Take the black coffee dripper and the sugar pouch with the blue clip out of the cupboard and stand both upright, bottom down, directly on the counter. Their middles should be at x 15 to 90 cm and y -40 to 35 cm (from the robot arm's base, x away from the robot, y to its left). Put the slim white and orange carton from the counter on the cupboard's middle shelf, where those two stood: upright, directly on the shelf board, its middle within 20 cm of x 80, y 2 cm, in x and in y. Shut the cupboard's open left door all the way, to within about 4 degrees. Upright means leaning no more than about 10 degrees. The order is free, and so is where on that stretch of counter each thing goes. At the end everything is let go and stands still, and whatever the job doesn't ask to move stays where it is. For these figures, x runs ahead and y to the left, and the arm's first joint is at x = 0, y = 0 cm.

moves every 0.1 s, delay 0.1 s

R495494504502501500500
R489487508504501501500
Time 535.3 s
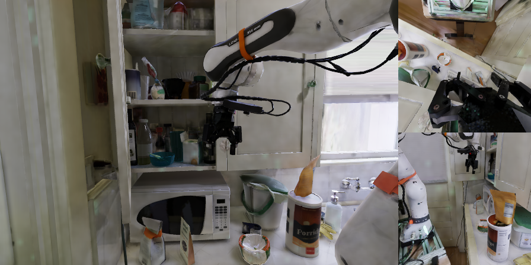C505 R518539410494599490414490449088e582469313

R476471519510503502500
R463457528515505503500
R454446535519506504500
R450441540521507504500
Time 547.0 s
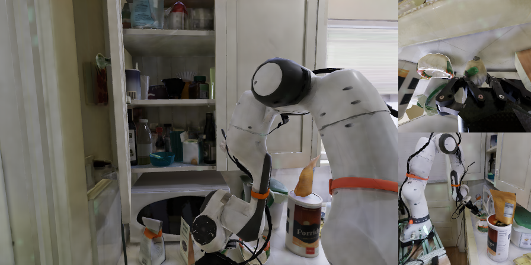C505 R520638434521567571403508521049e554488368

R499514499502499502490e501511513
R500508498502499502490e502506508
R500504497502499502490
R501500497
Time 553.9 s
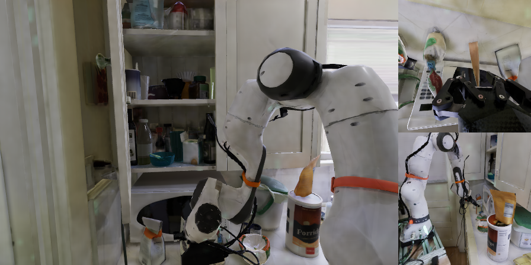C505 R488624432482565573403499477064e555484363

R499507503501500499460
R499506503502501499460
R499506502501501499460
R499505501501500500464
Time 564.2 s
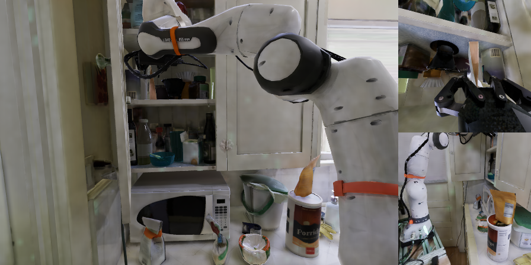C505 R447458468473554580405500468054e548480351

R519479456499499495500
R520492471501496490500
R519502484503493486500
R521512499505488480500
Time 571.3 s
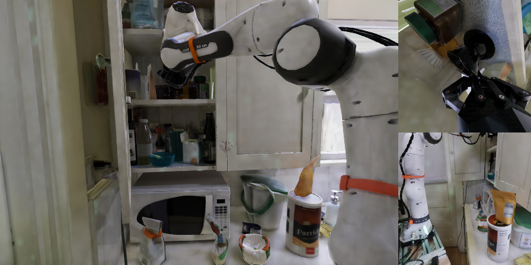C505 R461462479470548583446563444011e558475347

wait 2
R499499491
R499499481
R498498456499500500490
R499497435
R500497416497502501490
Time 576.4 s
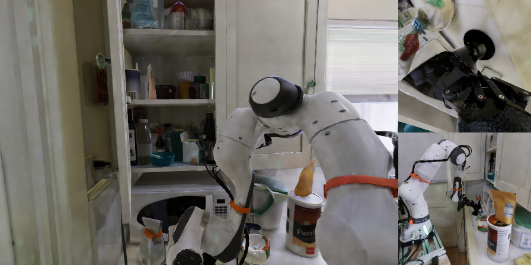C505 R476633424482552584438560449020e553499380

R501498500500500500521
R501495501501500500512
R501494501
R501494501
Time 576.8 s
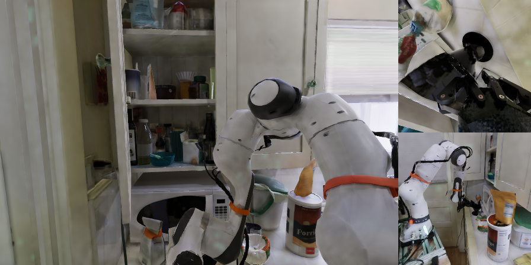C505 R476634424482552583438560449042e553500380

R501494501
R501494501
R501494500
R501495500
R501496499
R502498499
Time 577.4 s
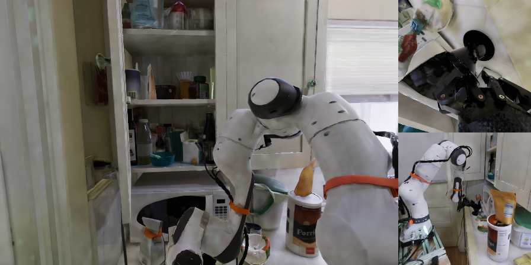C505 R475633424482552584438560449041e553499380

R503499498
R503500498
R502500498
hold
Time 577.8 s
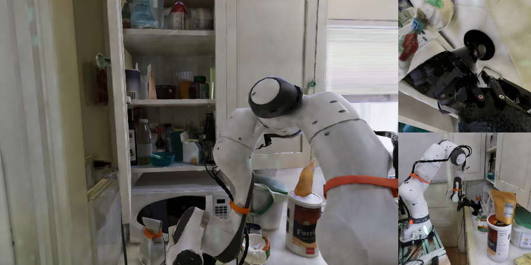C505 R476632424481551584438560449041e553499379

hold
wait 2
R503495492
R505490484
R509477462
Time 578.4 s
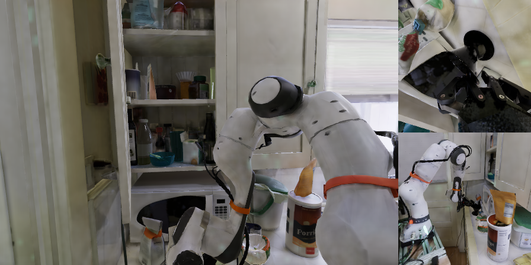C505 R476632422482552584438560449041e553497378

R512465445
R505460432502499498500
R498460428505498497500
R484466426507496495488
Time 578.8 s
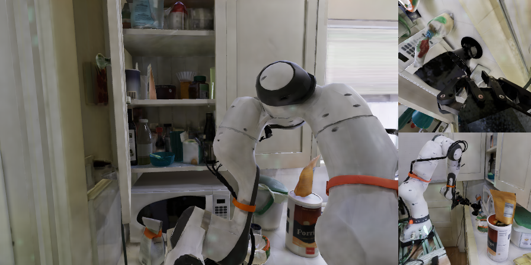C505 R477623404483553583439561449041e552491370

R470473424509495493488e462491464
R459479421509494492484e453504472
R453483420509493490493
R449486420508493489486
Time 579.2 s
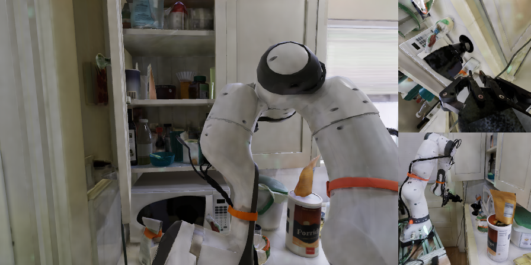C505 R471615380481545587446569453022e542487359

R448491420507495488493
R447493421505496487486
R448493422505497486491e444535477
R451483436504498485488e458524476
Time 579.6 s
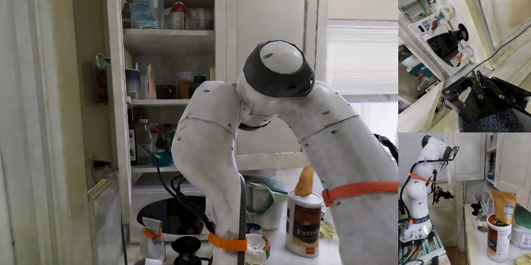C505 R458608355478537590455578457005e530491350

R454473450504498484494
R461458477502500484500
R468446497501501484500
R476437516500501486500
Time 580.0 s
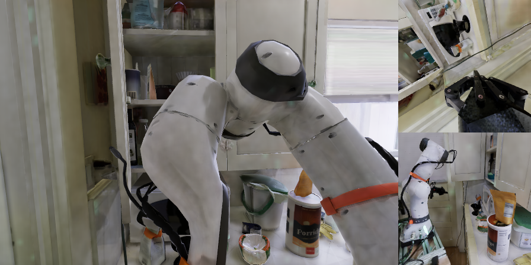C505 R447596343480535592466585461000e525491343

R482431528500501487500e540464486
R486428534500501488500e547461481
R486428534499500489500
R486426533499499490500
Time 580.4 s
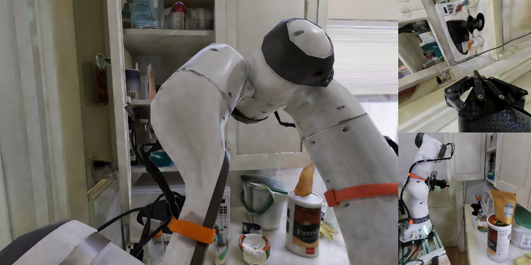C505 R443575351487534593474590464000e535483340

R485426533498498490500
R486431531498498491500
R486435529498498491500
R487450522499498493500
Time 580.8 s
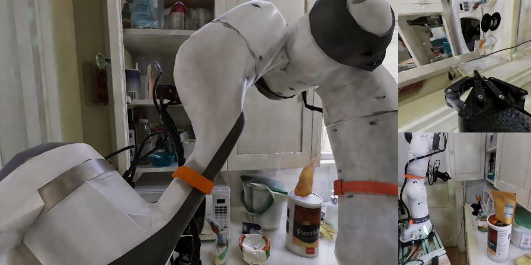C505 R441555360490534593482592464000e546476333

R488462516498498495500
R490477509498498497500e511494482
R491487506497498498500e507496488
R491492505497498499500
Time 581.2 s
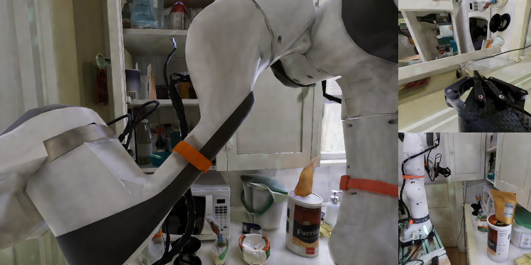C505 R441547363491534594485593466000e551473327

R490494504497498499500
R490496504497498499500
R490497505497498499500
R492496504497499500500
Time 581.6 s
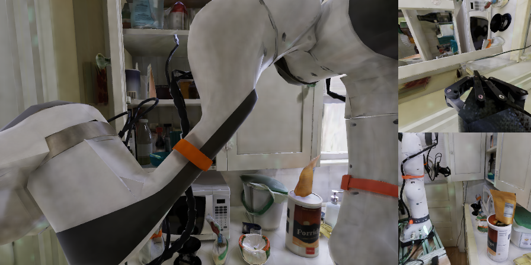C505 R440546364491534594486593465000e552473326

R494496502
R496497500
hold
hold
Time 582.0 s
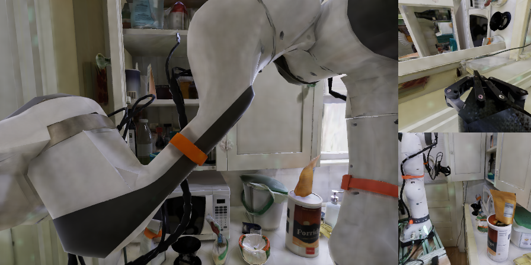C505 R438545364490536593486592463000e552473326

R501502499
R501502499
R501502499
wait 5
R508501503501501500500
R516501506502503500500
R525499510504506500500
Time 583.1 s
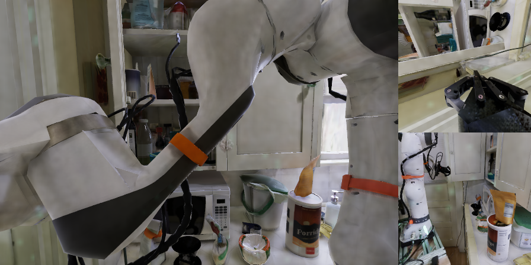C505 R439546364491537593487592462000e553472324

R533496513506507501500
R537495515506508502500e520495459
R539494516507509502500
R546492519507511502500
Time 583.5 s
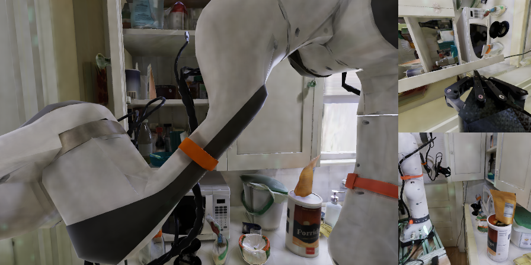C505 R448547368498534594485593466000e556471318

R553493522506514502500e522499454
R563494529505518502500
R571494535504520502500
R574494543504522501500
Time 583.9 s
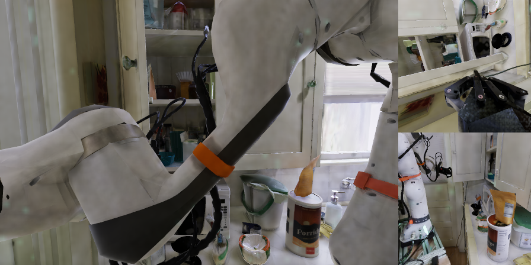C505 R464546375514532594480593471000e561471309

R574495548504522501500
R570496553503522500500
R567498555503523500500
R562499559502519500500
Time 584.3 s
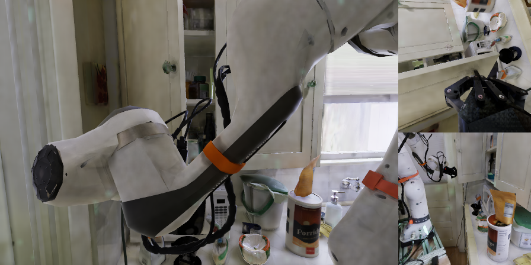C505 R482545388532531590474594477000e565471304

R559500562502516499500
R553500565501507499500
R546500569502498499500
R539499572502491498500
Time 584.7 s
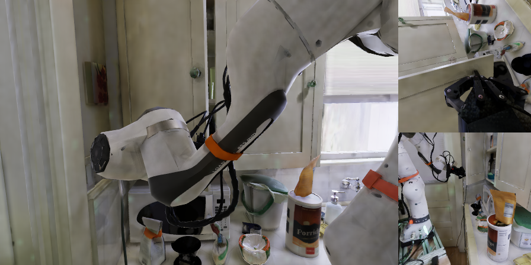C505 R499546411545532583468593481000e565471306

R537498574502488497500
R531498574502487496500
R526499575502487495500
R518501569501489495500
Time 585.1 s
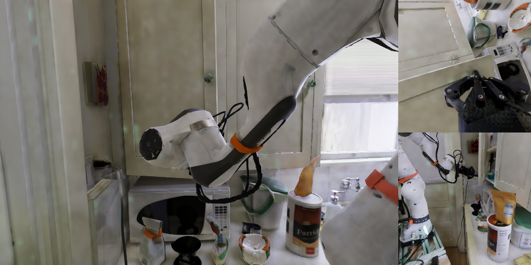C505 R507544431537531588469593480000e567470306

R511505563500490496500
R503508550499492497500
R497509542499493498500
R494509535499494499500
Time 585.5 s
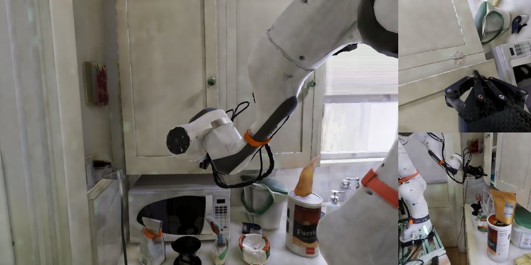C505 R513543447530529591474594479000e566470311

R493508532500494499500
R493508528500495500500
R494509526500496500500
R494509520500497500500
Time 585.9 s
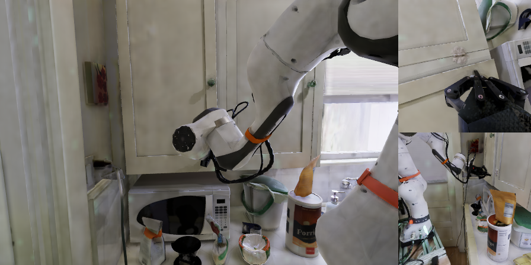C505 R513543455526529592475594477000e565469316

R494509515
R494509512
R495509510
R495508510
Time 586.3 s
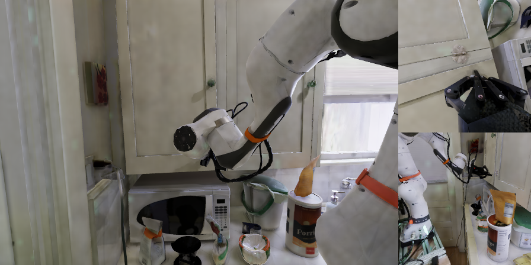C505 R512543457526529592475594477000e565469319

R496508509
R496506507
R497504504
R498502501
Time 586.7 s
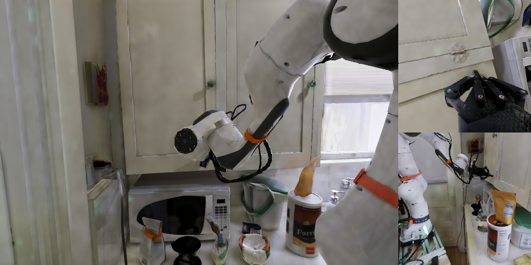C505 R512545459525529592476594477000e565469321

hold
hold
hold
R498496490500500500526
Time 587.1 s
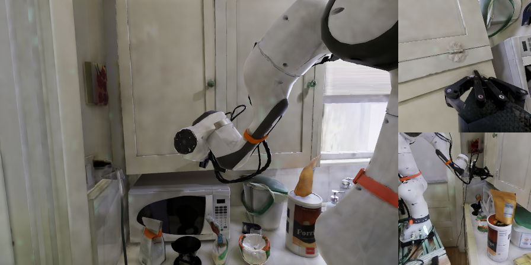C505 R511545459524529592476594477000e564469322

R495493481500500500526
R491487464500500500540
R489481449500501500540
R493480447500501499540
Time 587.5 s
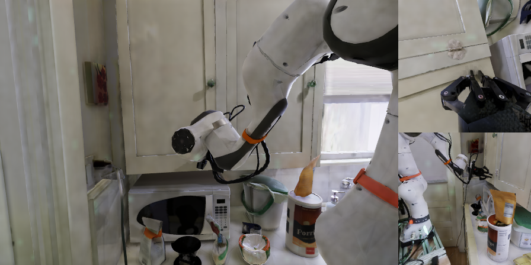C505 R507545455523531592474593475029e564469319

R499482451501501497540
R508487464501502497540
R513493476501503497540
R515496483500503497532
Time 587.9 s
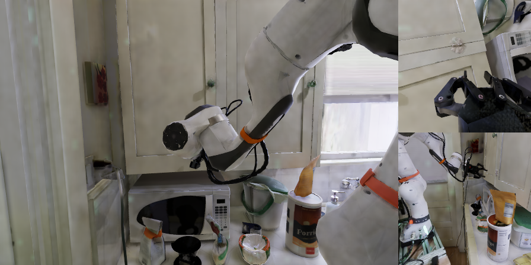C505 R504540446521530593474594476064e565470311

R513498486499503497523
R512498487499503497514
R512497487500503498506
R510496488500502498500
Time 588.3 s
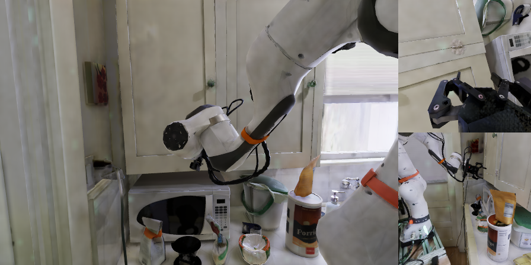C505 R505541445523530593475594476088e566470309

R508496491
R505497494
R503499498
hold
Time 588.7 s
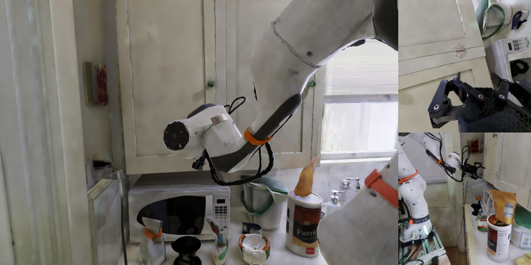C505 R507540442524529592476594477088e567470306

R499502502
R498502503
R497501502
R497502502
R497501502
R497501502
R497501502
R497501502
R497500502
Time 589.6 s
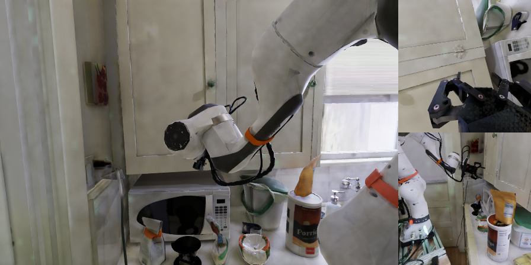C505 R508540442524529592476594476088e567470306

R498500502
R499500501
R499500501
hold
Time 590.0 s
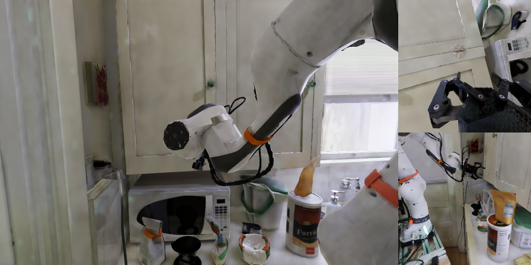C505 R507540443524530592476594476088e567470306

hold
hold
hold
hold
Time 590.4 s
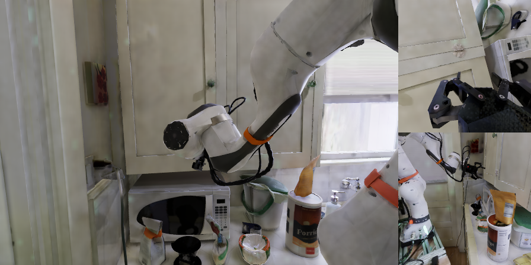C505 R507540443524530592476594476088e567470307

hold
hold
hold
hold
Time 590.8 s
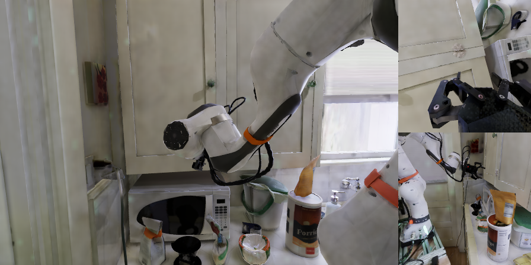C505 R507540443524530592476594476088e567470307

hold
hold
hold
hold
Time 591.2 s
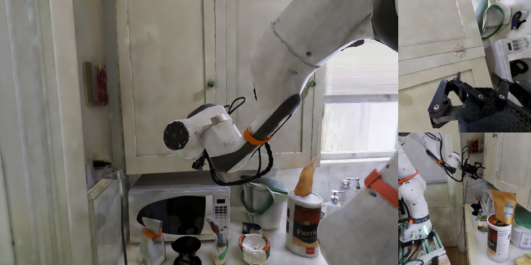C505 R507540443524530592476594476088e567470307

done
